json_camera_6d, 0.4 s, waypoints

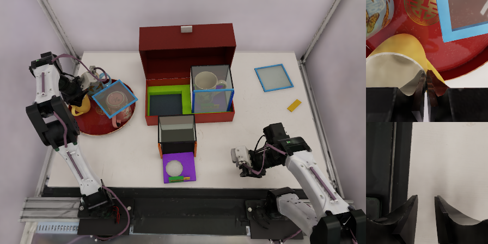R 210 176 913, -69 38 62, -8 -88 46, 25. L -430 -80 1059, 31 30 90, 47 78 -42, 5. Camera 981, -1 -49 -87
{"right": {"position": [0.210, 0.176, 0.913], "rotation": [-0.721, -0.268, -0.639, -0.079, -0.885, 0.459], "gripper": 0.025}, "left": {"position": [-0.430, -0.080, 1.059], "rotation": [0.830, -0.549, -0.097, 0.466, 0.779, -0.419], "gripper": 0.005}}

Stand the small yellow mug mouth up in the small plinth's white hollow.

{"right": {"position": [0.210, 0.176, 0.913], "rotation": [-0.721, -0.268, -0.639, -0.079, -0.885, 0.459], "gripper": 0.026}, "left": {"position": [-0.430, -0.094, 0.977], "rotation": [0.809, -0.582, -0.081, 0.518, 0.771, -0.370], "gripper": 0.000}}
